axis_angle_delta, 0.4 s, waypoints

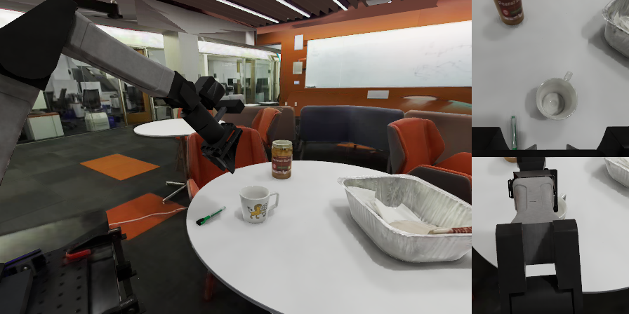R 505 123 185, 65 5 -76, 16 -98 7, 36. Camera 204 -413 419, 50 81 -31, 84 -53 -3

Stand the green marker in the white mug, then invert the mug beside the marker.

position: 1.4 1.6 -3.9; rotation: -0.45 0.89 0.11 3.4; gripper: 3.6
